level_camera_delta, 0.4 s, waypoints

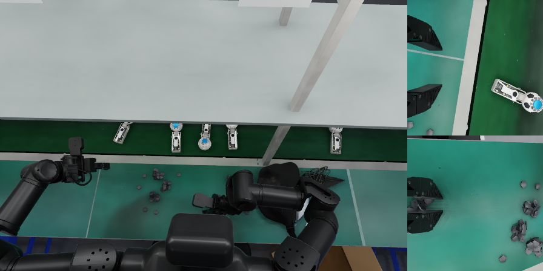R 9 1205 200, -33 94 6, 18 0 98, 21. L -475 1120 364, -3 97 25, 99 0 12, 66. Camera 1224, 0 91 42, 100 0 0

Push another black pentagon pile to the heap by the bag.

R572499487500500500498 L500500500500500500501
